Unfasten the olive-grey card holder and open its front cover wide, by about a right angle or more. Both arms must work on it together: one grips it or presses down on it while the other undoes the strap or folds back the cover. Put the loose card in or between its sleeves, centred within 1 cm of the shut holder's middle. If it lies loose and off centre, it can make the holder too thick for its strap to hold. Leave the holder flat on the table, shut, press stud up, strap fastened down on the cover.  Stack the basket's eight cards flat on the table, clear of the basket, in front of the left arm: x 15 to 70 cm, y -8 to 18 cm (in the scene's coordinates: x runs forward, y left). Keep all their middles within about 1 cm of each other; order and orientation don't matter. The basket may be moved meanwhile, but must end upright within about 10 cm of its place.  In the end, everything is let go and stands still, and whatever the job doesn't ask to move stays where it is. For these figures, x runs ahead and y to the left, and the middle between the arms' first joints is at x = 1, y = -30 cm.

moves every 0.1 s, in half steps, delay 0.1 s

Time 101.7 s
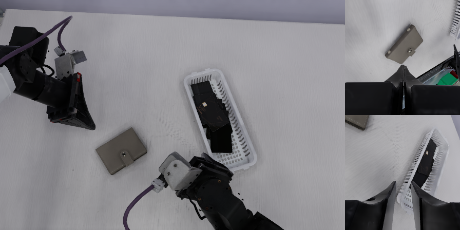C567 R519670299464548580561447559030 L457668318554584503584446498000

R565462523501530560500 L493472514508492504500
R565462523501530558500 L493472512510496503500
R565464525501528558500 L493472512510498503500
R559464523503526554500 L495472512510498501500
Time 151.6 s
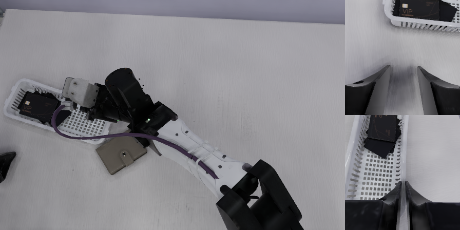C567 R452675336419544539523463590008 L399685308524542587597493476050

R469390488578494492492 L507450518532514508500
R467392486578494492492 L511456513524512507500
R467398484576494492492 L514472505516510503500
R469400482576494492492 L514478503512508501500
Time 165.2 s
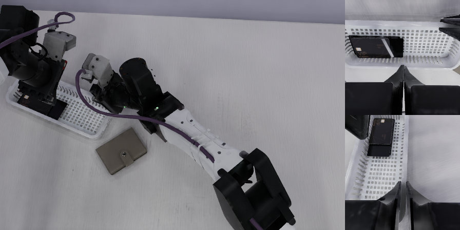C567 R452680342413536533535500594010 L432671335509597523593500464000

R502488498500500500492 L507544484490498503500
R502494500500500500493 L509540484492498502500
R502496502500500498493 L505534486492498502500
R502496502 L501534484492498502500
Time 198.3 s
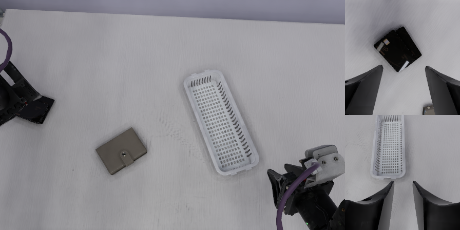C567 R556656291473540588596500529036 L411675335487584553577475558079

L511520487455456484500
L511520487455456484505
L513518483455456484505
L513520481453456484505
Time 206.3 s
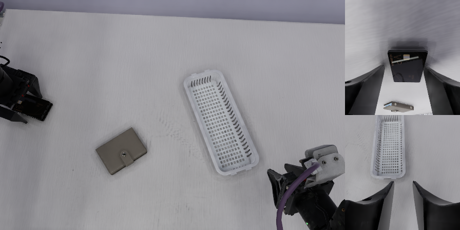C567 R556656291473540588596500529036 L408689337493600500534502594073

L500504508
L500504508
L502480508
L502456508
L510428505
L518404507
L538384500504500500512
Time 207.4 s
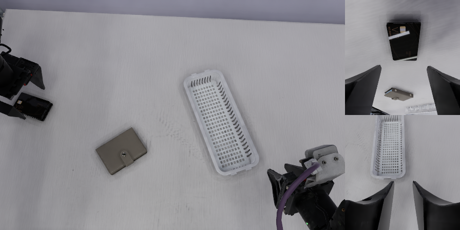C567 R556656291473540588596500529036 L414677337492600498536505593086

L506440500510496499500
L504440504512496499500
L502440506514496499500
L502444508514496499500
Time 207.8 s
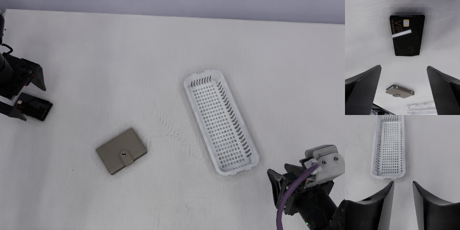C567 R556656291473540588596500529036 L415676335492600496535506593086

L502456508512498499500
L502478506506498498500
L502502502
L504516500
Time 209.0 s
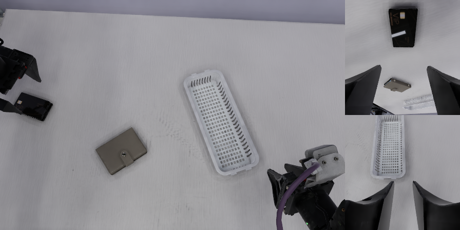C567 R556656291473540588596500529036 L415668336493600502534500594086

hold
hold
hold
hold
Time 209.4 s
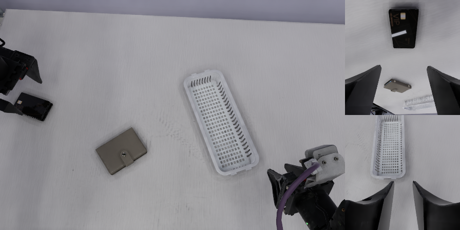C567 R556656291473540588596500529036 L415669336493600501534501594086

hold
hold
hold
hold
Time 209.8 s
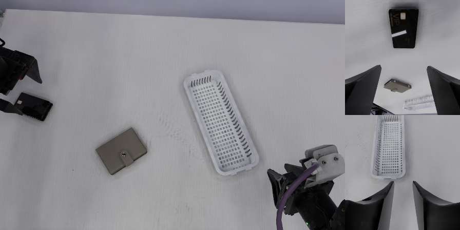C567 R556656291473540588596500529036 L415669336493600501534501594086

hold
hold
hold
hold
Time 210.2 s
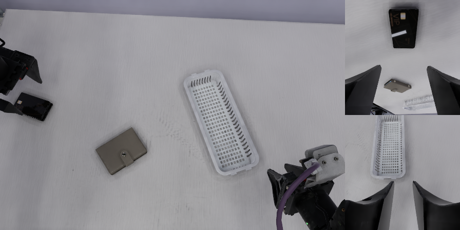C567 R556656291473540588596500529036 L415669336493600501534501594086

hold
hold
hold
hold
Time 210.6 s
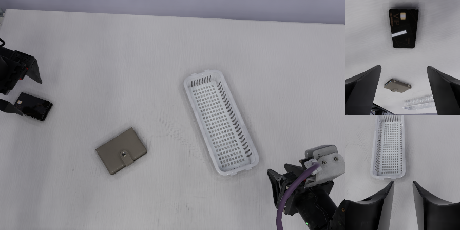C567 R556656291473540588596500529036 L415669336493600501534501594086

done
